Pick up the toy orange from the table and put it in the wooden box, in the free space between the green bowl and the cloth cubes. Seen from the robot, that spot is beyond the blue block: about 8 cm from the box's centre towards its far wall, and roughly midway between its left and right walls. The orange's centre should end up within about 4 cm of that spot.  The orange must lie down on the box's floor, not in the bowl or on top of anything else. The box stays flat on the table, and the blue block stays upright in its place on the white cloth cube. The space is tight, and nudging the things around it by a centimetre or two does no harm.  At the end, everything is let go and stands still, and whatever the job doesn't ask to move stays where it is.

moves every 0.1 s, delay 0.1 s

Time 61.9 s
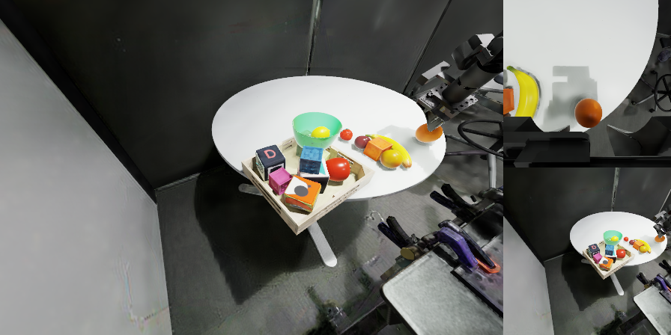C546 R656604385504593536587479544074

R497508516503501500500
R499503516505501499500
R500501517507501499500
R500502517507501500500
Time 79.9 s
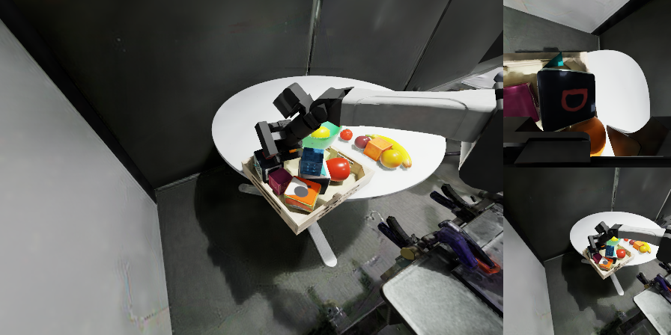C546 R521605371457580542473444578074

R485475497499505511500
R484470499504505509500
R487464500504505510500
R492465498502505509500
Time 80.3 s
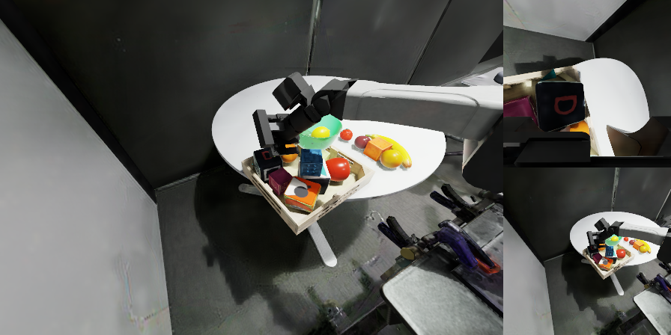C546 R516596369450575544482442579074

R499460501502505508500
R503456503503505507500
R506456502503504505500
R509458501503504503500
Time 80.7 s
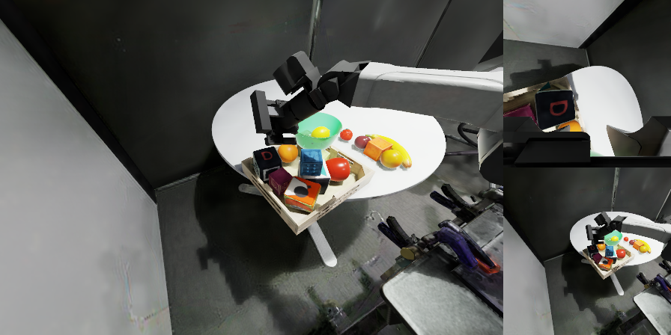C546 R514583368445569547490439579074

R509472502502503501500
R509487502
R508500501
R508507501499502497500
